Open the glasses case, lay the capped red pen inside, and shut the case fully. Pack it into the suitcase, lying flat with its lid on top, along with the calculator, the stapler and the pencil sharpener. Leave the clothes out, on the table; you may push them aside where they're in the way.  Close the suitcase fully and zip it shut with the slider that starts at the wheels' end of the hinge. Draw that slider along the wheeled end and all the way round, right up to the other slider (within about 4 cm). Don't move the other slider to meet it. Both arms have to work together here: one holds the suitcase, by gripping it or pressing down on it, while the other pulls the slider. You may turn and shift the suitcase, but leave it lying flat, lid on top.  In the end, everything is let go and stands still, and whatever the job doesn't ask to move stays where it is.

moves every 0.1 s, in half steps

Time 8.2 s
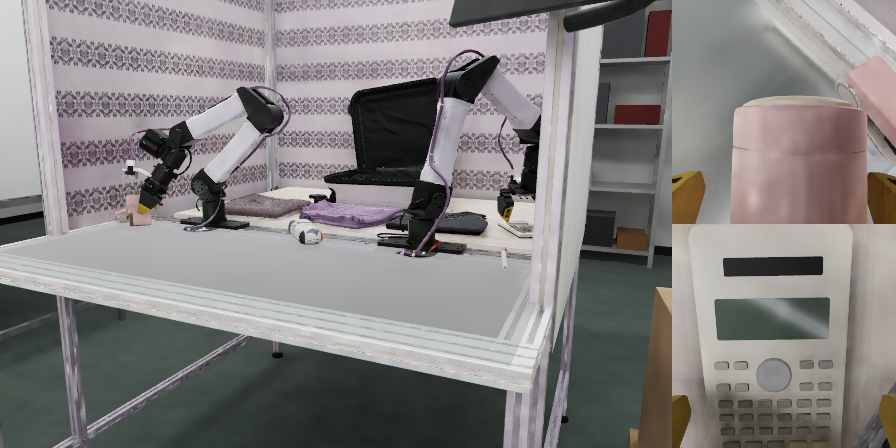C511 R629572607500597526600499503093 L366568630446582480468502595079

R494502501 L497498507
L499498504
L499498504
hold
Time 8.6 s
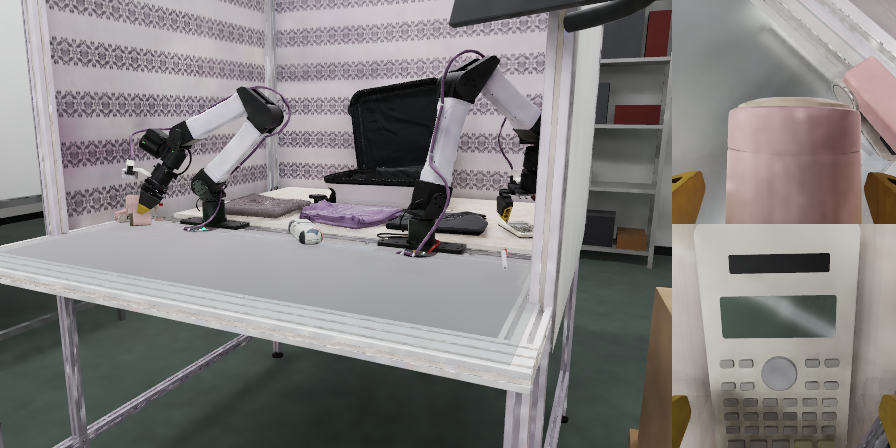C511 R629572607499597526600500503093 L366568631446582481468501595079

hold
hold
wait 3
R500508498498500502500
R497516496
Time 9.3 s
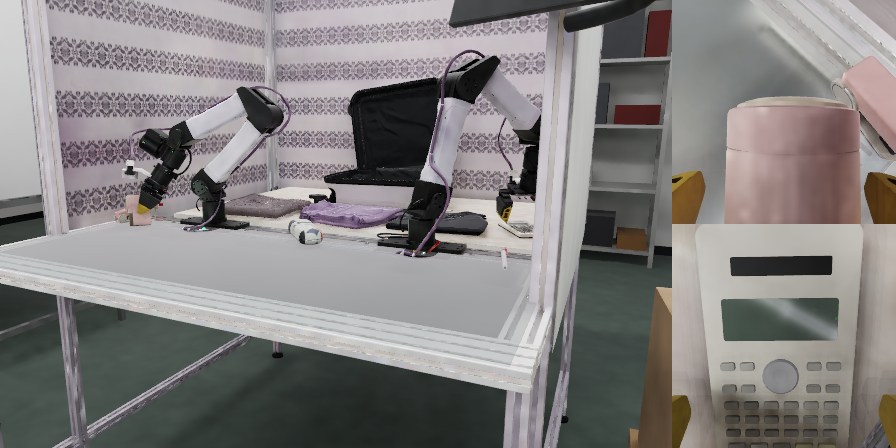C511 R628572607498597526600501504093 L366568631446582481468501595079

R495520495497500505500
R495514497
R495516495497500505500
R495518495
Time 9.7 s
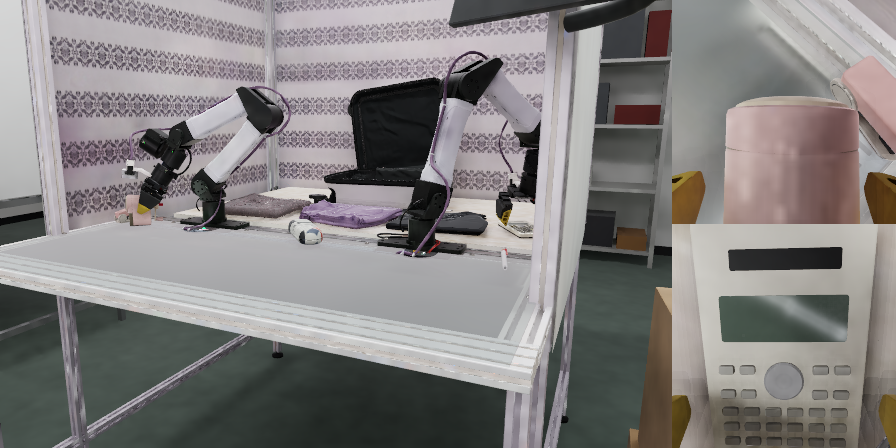C511 R628575607496597524600503504093 L366568631446582481469501595079

R495520495497498505500
R495520493497498505500
R495514495
R497508496
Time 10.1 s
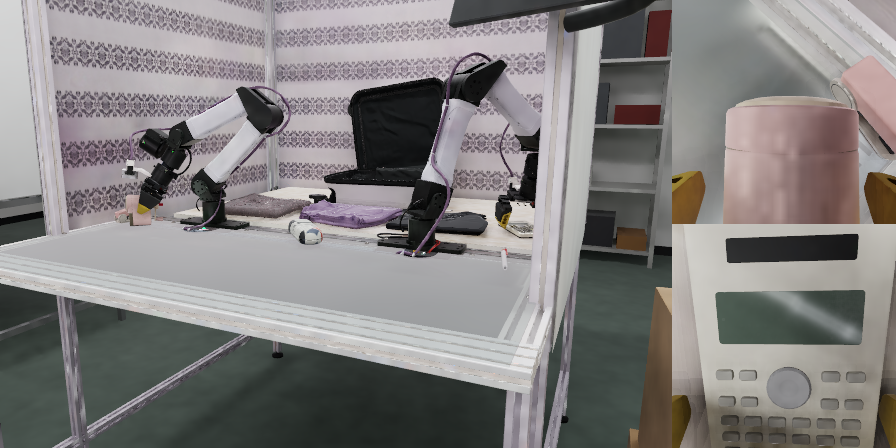C511 R627577606494597523600506504093 L366568631446582481469501595079

R499504496
R499504496
R499504496
R499504496
R499504496
R497504496
R497504496
R497504496
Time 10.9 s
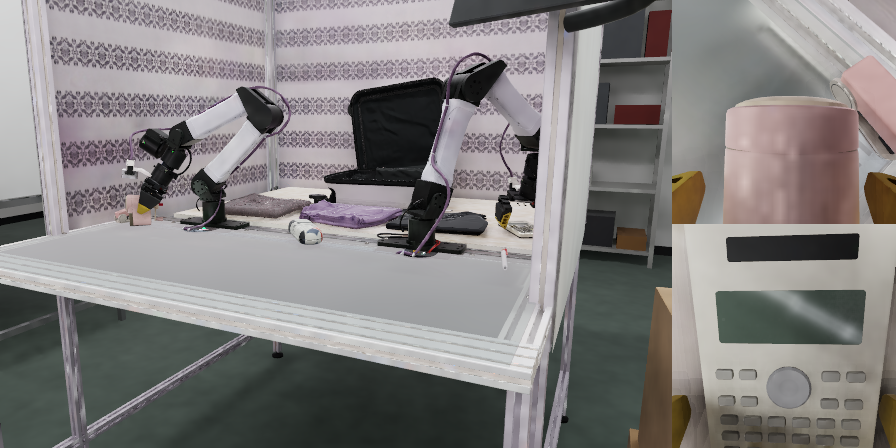C511 R627577606494597523600505504093 L366568631446582481469501595079

R498504498
R498504498
R498504498
R498504498498502500493 L498500500500500500493
R498504498498500500493 L498500500500500500493
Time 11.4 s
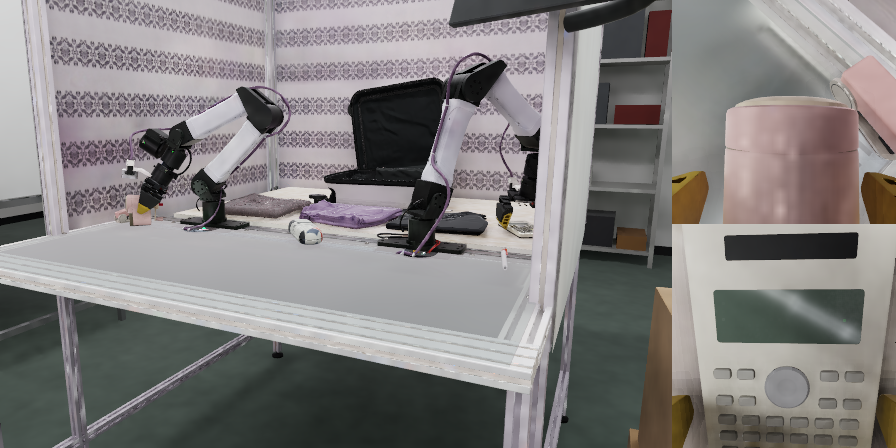C511 R628577606494597523600505504090 L366568631446582481469501595075

R498504498498502502486 L498500500500500500486
R496502499500502502486 L498498500500500500486
R494502499500500502486 L498498500500500500486
R494502499500502502486 L498498500500500500486
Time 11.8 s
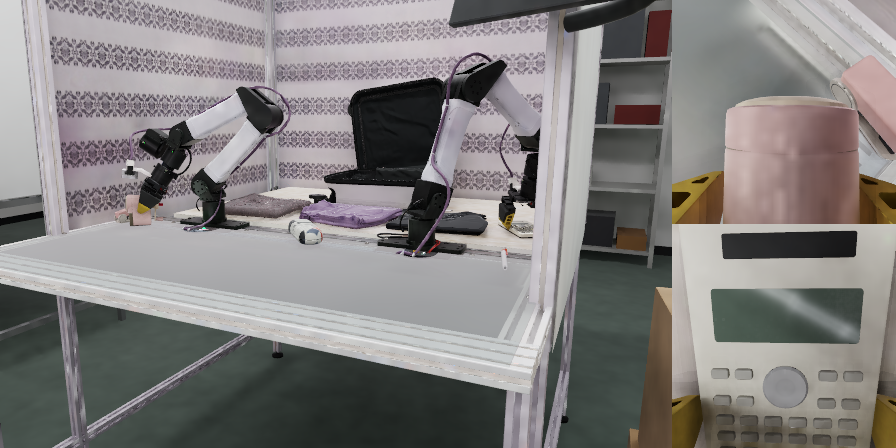C511 R628577606495597522600504504080 L366568631446582481469501595053

R494502499500502502493 L498498500500500500486
R494502499500500502493 L500498500500500500486
R494502499500500502493 L500498498500500500493
R494502499 L500498498500500500493
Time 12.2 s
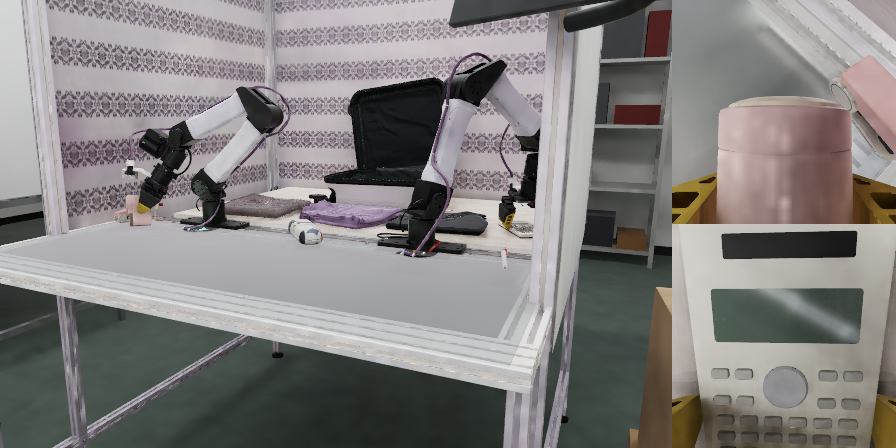C511 R628577606495597522600504504080 L365568631446582481469501595050

R494502499 L500498500500500500493
R494502499
R494502499
R494502499
R494502499
R494502499
R494502499
R494502499
R494502499
R494502499
R494502499
R494502499
R494502499
R492468499 L515458508500510500490
R490432502 L529416517500520500490
R488404502 L531412543500532500490
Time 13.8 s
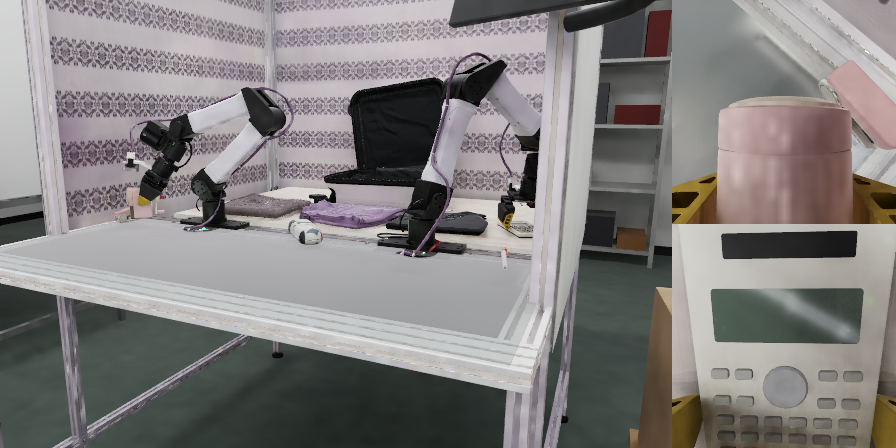C511 R626576605492597521600507504080 L366560633443581485474500596050

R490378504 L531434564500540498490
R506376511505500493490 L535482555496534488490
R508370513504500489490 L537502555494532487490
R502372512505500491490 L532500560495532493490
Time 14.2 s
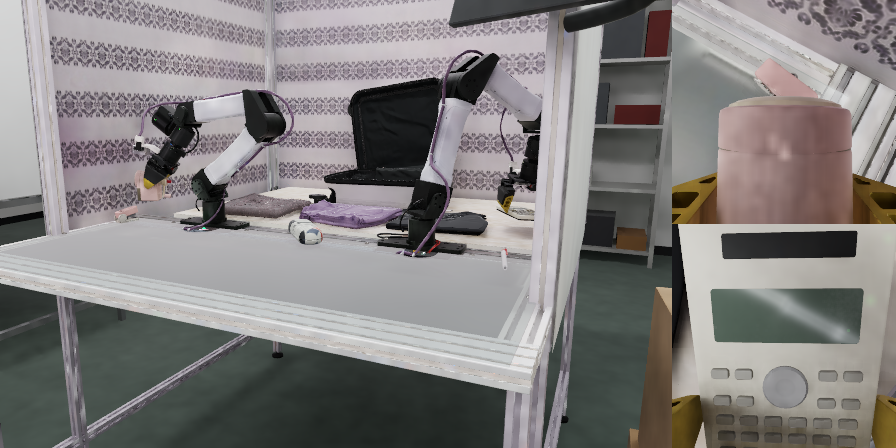C511 R626565605490597520599509504079 L370553645442581499498500600050

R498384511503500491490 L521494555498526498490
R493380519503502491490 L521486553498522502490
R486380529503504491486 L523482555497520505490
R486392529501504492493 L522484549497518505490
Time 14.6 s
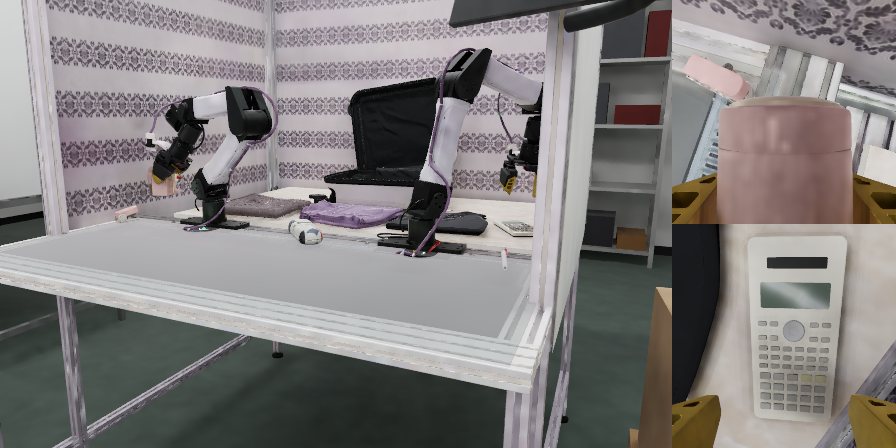C511 R625553609490597521600509504061 L375551657444582512520499598050

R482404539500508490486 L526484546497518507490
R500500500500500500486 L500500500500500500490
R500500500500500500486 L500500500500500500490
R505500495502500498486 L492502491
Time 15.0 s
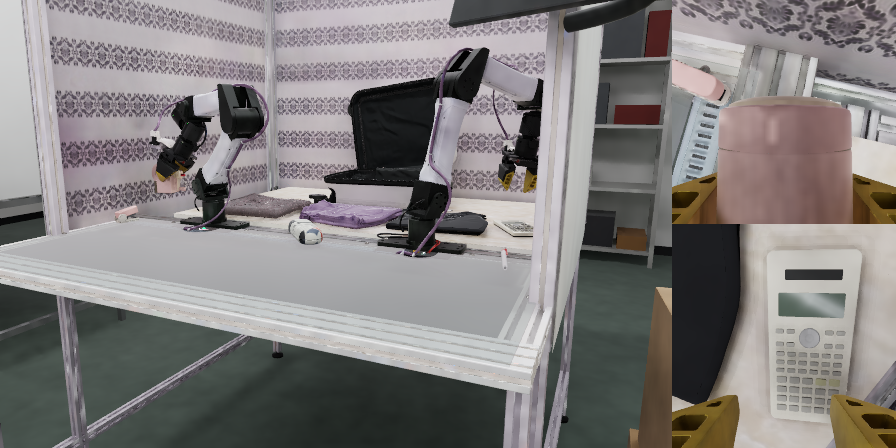C511 R622552610488598518599512504041 L377550660445582515524499597050

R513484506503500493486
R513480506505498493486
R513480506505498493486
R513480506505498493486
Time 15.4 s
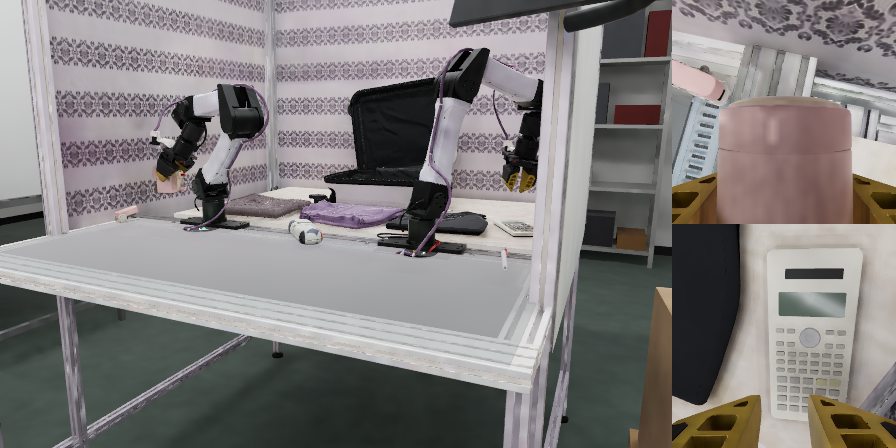C511 R622552610487598518599512504022 L377550660445582515524499597050

R513480506505498493487
R513482506505498493490
R513482506505498493493
R511484504503500493495
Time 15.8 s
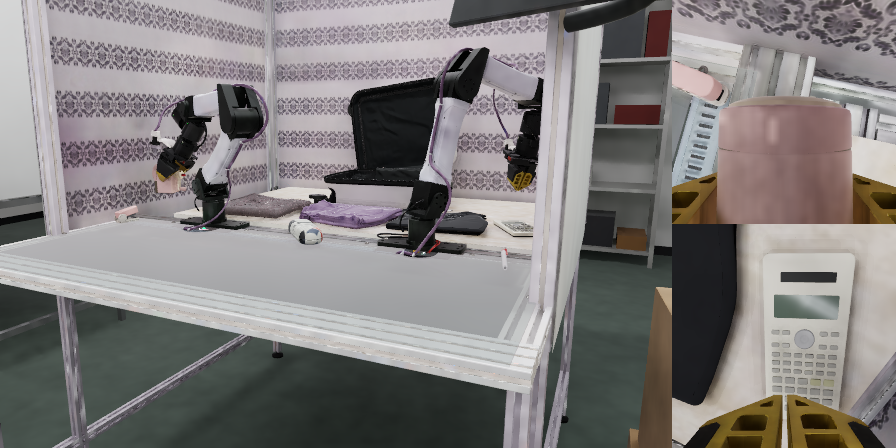C511 R623551611489598519599510504000 L377550660445582515525499597050

R507490503
R502494500
R502494500
R502494500
R504504501503500495540 L516494526500514502490
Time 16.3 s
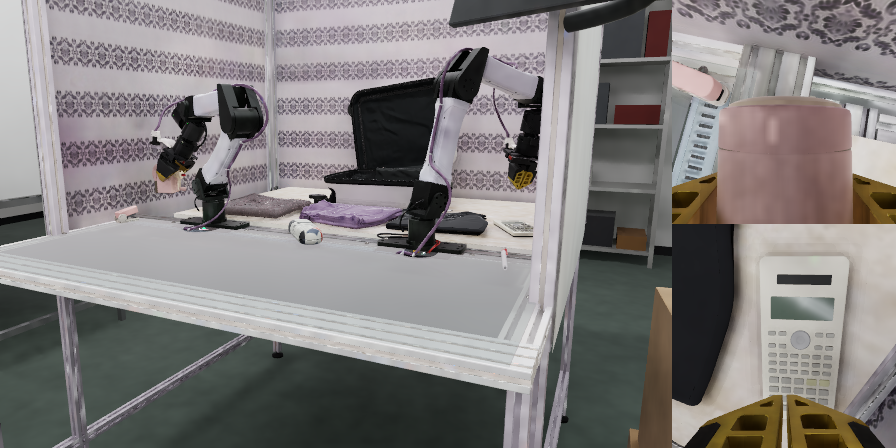C511 R624550611490598520599509505008 L377550661445582516526499597050

R507514503507502491540 L532488549499528504490
R507516503507502491540 L530486548501526504490
R507522503506502489540 L531478543501522506490
R509524507508502489540 L534470545503520508490
